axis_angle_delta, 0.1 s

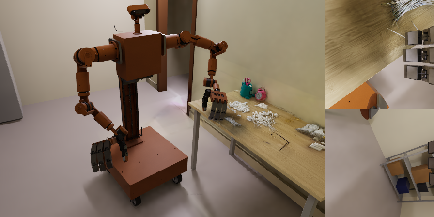R 505 -447 17, 58 15 -80, -16 98 6, 114, tips -129 -30 147, -226 -162 111, -205 -196 107, -176 -221 95. L 412 371 40, -32 -12 -94, 94 9 -33, 69, tips -134 54 133, -162 132 129, -136 159 126, -110 184 116. Base. Camera 1589 -906 987, -72 51 -47, 58 81 0

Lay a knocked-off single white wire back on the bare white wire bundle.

right position: 0.0 0.0 0.0; rotation: -0.58 0.78 0.23 0.1; thumb: 0.0 0.0 0.0; index: 0.1 0.0 0.0; middle: 0.0 0.0 0.0; ring: 0.0 0.0 0.0
left position: -0.7 0.2 -0.4; rotation: 0.92 -0.29 -0.25 0.2; gripper: 6.8; thumb: 0.0 0.0 0.0; index: 0.0 0.0 0.0; middle: -0.2 0.1 -0.3; ring: -0.2 0.1 -0.3
